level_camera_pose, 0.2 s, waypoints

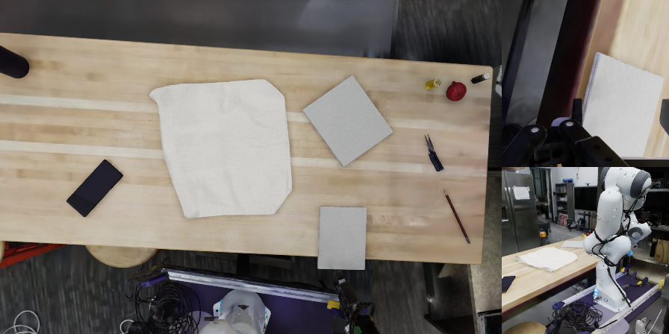R 266 888 -312, -23 68 70, -21 -73 65, 65. Camera 939, 3 100 0, 100 -3 0
R567722172477568570479427565065

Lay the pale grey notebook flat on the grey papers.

R572723170475559577489419558065
